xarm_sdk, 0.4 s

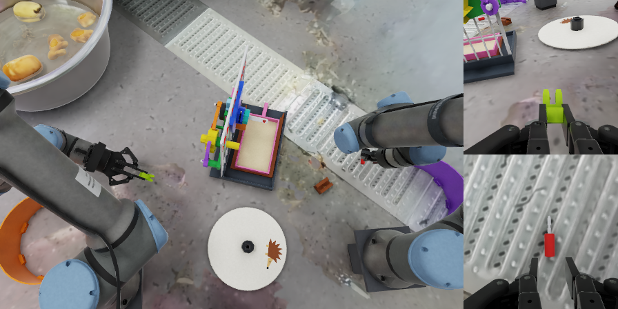R 316 -454 72, 24 -10 -97, -37 -93 0, 28. L 311 327 87, -31 -85 -43, -91 40 -14, 17. Camera 43 84 973, 34 -6 -94, -8 -100 3
right.set_servo_cartesian([316.3, -454.5, 71.9, -180.0, -15.2, -21.7])
right.set_gripper_position(275)
left.set_servo_cartesian([311.0, 326.7, 86.5, -162.1, -63.4, -130.0])
left.set_gripper_position(161)

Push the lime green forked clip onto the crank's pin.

right.set_servo_cartesian([316.3, -454.5, 72.0, -180.0, -15.2, -21.7])
right.set_gripper_position(277)
left.set_servo_cartesian([363.1, 252.8, 127.5, -143.0, -85.9, -143.7])
left.set_gripper_position(0)
